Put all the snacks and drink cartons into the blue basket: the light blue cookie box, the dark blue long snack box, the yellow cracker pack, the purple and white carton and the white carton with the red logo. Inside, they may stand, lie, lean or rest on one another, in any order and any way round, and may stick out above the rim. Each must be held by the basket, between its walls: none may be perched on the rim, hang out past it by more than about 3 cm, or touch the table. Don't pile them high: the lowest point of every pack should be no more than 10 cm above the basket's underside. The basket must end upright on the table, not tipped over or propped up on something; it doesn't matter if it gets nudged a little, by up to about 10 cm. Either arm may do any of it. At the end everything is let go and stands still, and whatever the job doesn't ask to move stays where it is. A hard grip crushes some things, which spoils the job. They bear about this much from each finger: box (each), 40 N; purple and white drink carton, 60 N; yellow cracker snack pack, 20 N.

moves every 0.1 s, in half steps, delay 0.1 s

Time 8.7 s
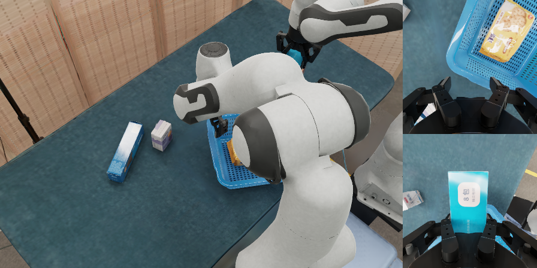C555 R573728470500600500592500460049e654626391 L501760437500600500564500423073e537630347

R514498397500450500500 L385508519500450500500
R509506399500450500500 L386510520498452499500
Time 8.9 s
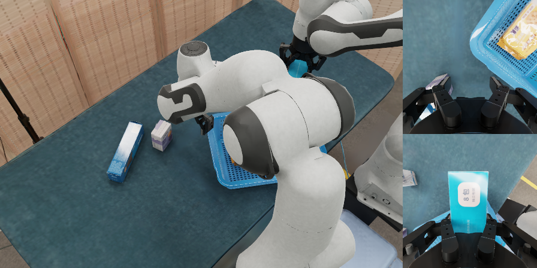C555 R574728459501600499598499479049e661629386 L488761438500600500578501437073e533633351

R511516396501454503500 L395512522498462499500
R509520395501458503500 L404510519500472500500
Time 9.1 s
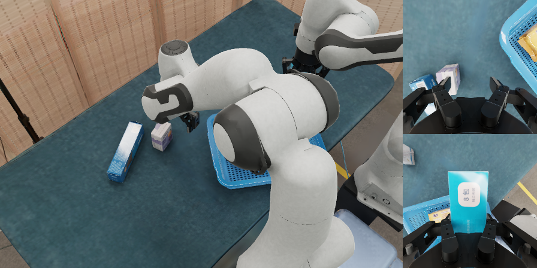C555 R575730448501600500600499497049e669632383 L476762440500600499586500450073e529636355

R510522408501468503500 L437506514501484498500
R506522422500478500500 L462504507
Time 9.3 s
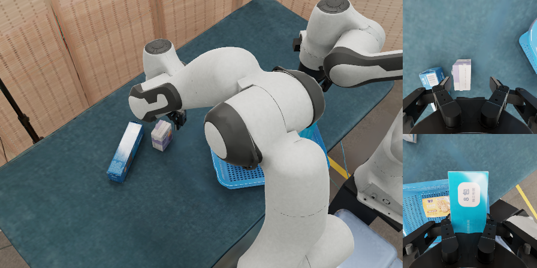C555 R576733437500600500600500510049e676635381 L468763442500600500590500456073e526638358

R504514451500488500500 L489500506
R500506470
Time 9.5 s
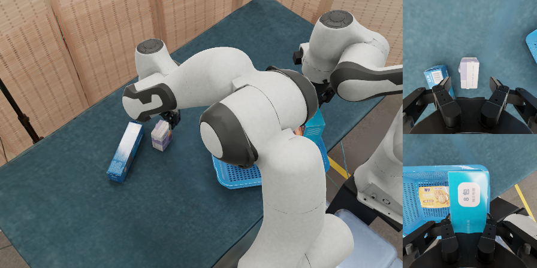C555 R577735431501600500599499515049e680637381 L467764442500600500590500456073e525639359

R500498489
R499496497
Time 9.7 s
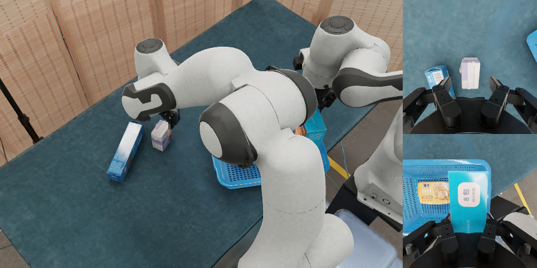C555 R577736430500600500599500515049e681638381 L467764442500600499590500456073e524640359

R497496501
R497496501
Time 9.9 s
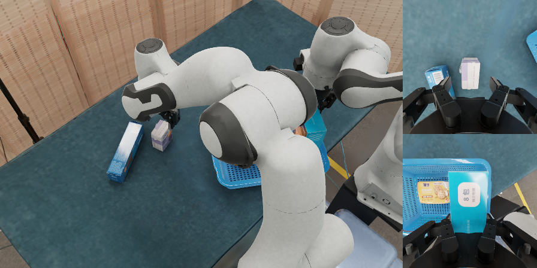C555 R577736430500600500599500515049e681638381 L467763442500600500590499456073e524639359

R497496501
R497496501
R499496502
hold
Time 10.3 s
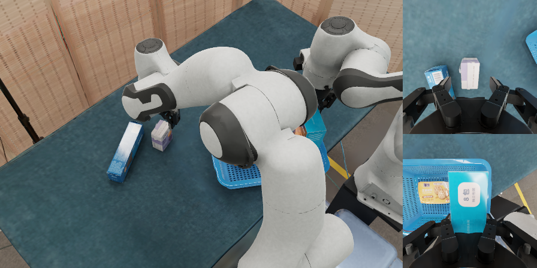C555 R577735430500600500599500515049e681638381 L467763442501600500590499456073e524639359

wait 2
R500510500 L500510500
R500522500 L500518500
R499556502 L497540501502502501500
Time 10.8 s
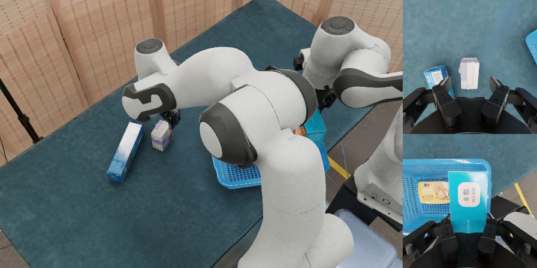C555 R577736430500600500599500515049e681638381 L467764442501600500590499456073e524640359

R497580501 L497554501
R497594501 L499556502
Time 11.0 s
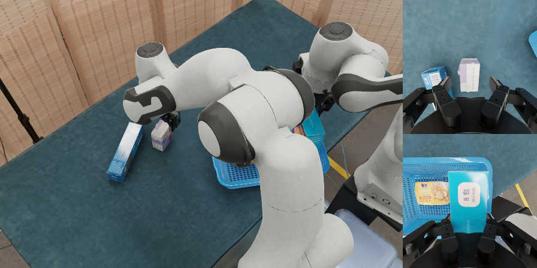C555 R577745430501600500599499515049e676635383 L467770442501600500589500455073e523642361

R496592500 L498546504
R493576501497498497500 L498526505
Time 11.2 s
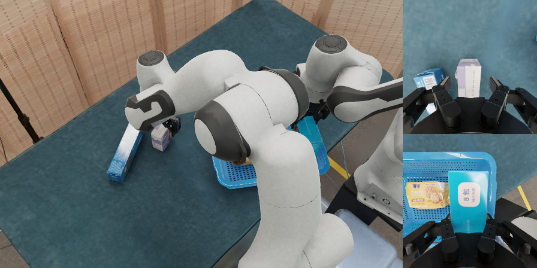C555 R577754430501600500599499515049e669631386 L467775442500600500589500455073e522643363

R497540501501498503500 L497512503
R499530502e399530336 L499508502
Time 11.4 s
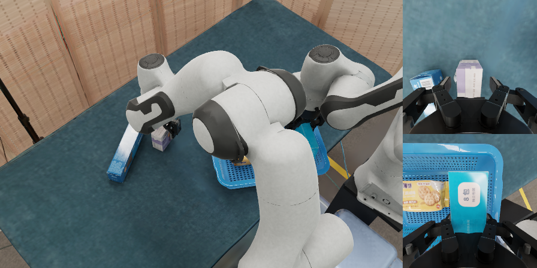C555 R576760430503600498599497515049e662628388 L467777442500600500589500455073e521644364

R503522499504500506500e408546305 L499504502500502500460
R509540500e397540326 L499504502500500500460
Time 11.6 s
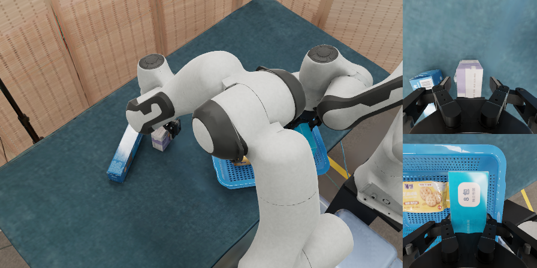C555 R575758430501600499599499515049e660629384 L467777442501600500589500455071e521644364

R510548502502500501515e407530383 L497500503500500500461
R505538502502500501515e432520431 L498500504499500502471
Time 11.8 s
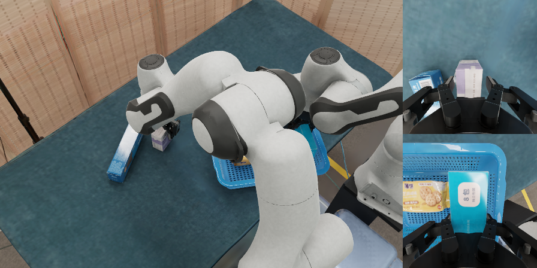C555 R576762429501600499599500515051e652632370 L467777442501600500589500455050e521644364

R503518503502500501513e469512467 L499502502499500502481
L500502500499500502490
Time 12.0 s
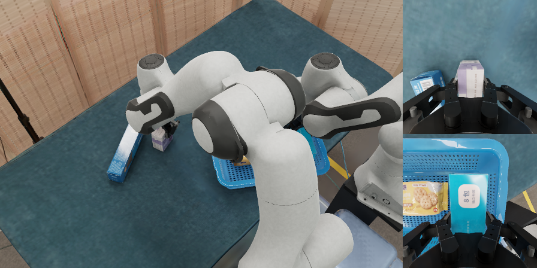C555 R577764430500600500599500515064e647633365 L467777442500600500589500455038e521644364

L500504500500500500493
L500504500500500500493
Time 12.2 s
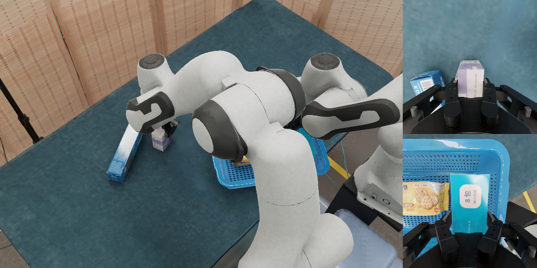C555 R576764430500600500599500515064e647633365 L467777442500600500589500455038e521644364

L500504500500500500493
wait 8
R500486500 L505492498
R500470500 L511482494
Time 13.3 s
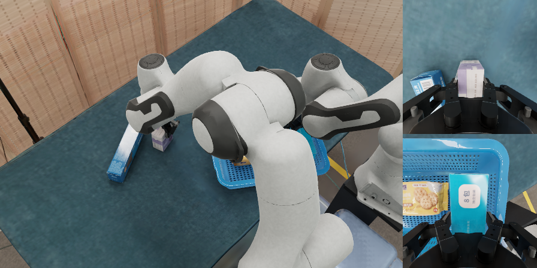C555 R577764430500600500599500515064e648634364 L467777442500600500589500455038e521644364

R493436506 L529450484500506500490
R485412513 L541422476500510500490
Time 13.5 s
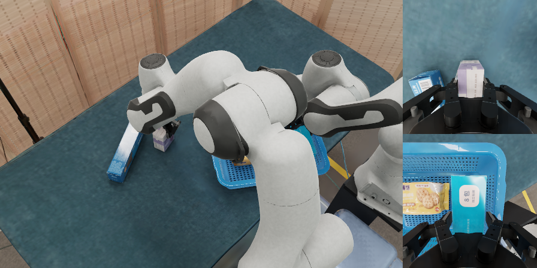C555 R576758430500600500599500515064e652637360 L470774441500600500588500453037e523641361

R459414550498504499500 L556398466500516500490
R437432579498506499500 L567394462500524500490
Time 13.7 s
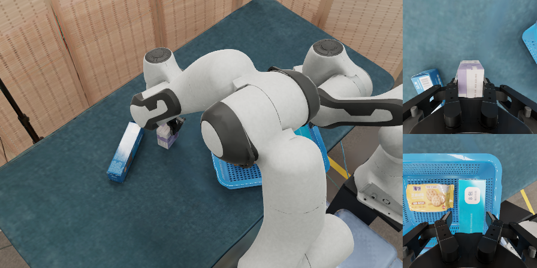C555 R573748434499600501599501514064e651638358 L475764438500600500586500448037e528636355

R417464605496510498500 L576402457500532500490
R410482607498512499500 L578408456500536500490
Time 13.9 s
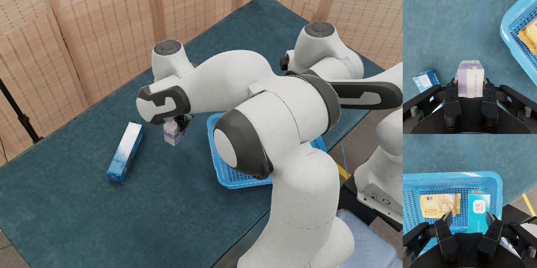C555 R565744445499600500599501510064e641633366 L483753434500600500579500439037e533631345

R409498602501514498509 L583432451500542500490
R409506602499516497509 L587448451500548500490
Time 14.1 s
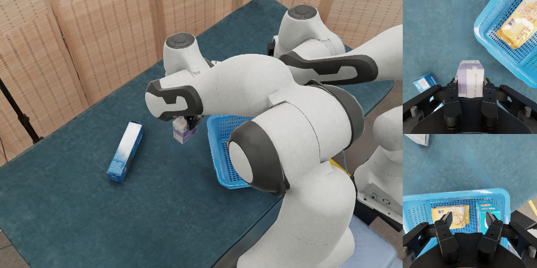C555 R556743455499600500600501505066e631628379 L492746430500600500568500427037e539627336

R410514607499518497507 L593476447500552500490
R409520609498518499500 L596490446500552500490
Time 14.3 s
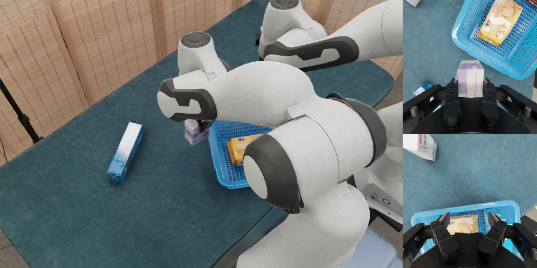C555 R549744463500600500600500500073e626626391 L499743426500600499557499418037e542625330

R409528604500516500500 L599504443502550501490
R409530602500516500500 L600504446502548501490
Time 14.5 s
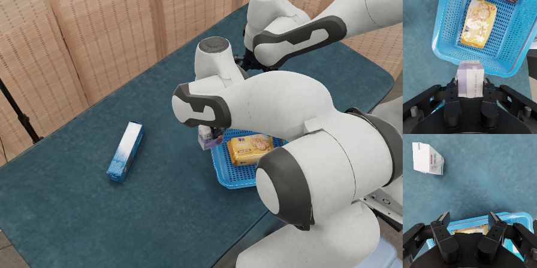C555 R538747477500600500600500492073e624628418 L512744419500600499535499406037e547624321

R410534605501514498500 L589506452503536499490
R415532605500514496500 L577508459503526499490
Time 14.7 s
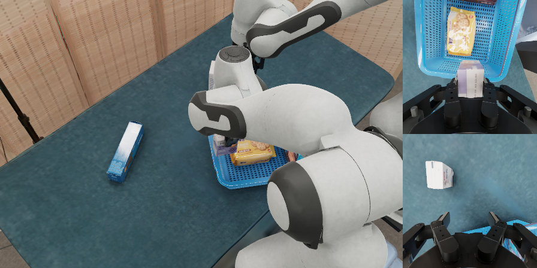C555 R529752488499600499599501487073e622635437 L522745413500600499521499402037e550624314

R421526590501510498500e444572587 L548508475503514499490
R432524580501506498500e445566561 L532506481
